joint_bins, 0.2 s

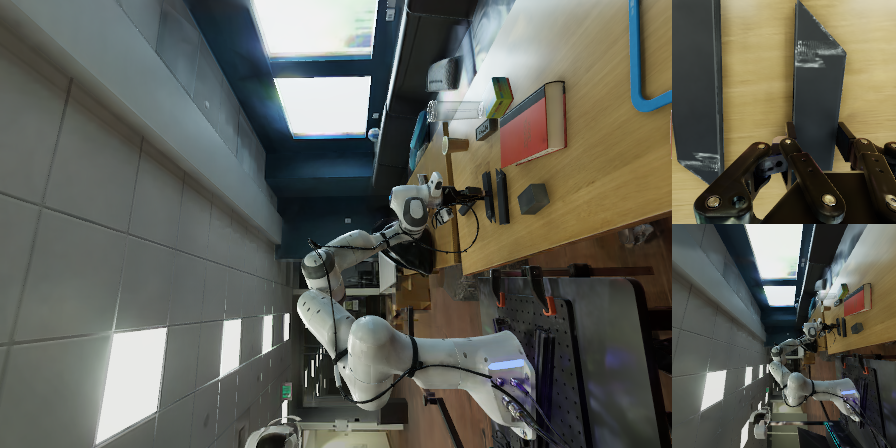R joints 53 54 -17 -106 32 154 10, 501 347 18, 0 1 -100, -4 100 1, 42. Camera 193 -828 516, 18 98 4, 0 4 -100

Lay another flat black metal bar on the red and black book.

131 108 120 116 121 120 124 8
